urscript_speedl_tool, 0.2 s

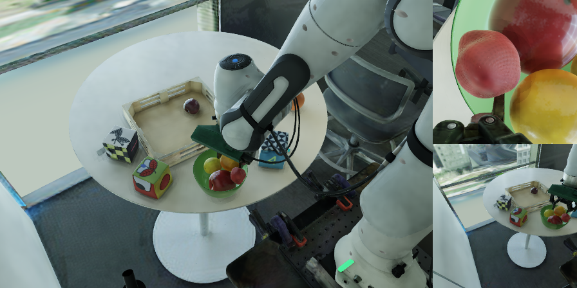R 41 795 609, 0 100 -1, -84 0 54, 68. Camera 879, 0 76 64, 100 0 0

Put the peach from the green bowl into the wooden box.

speedl(in_tool([0.002, 0.000, 0.001, 0.00, 0.00, 0.00]), a=5)
rq_move(57)
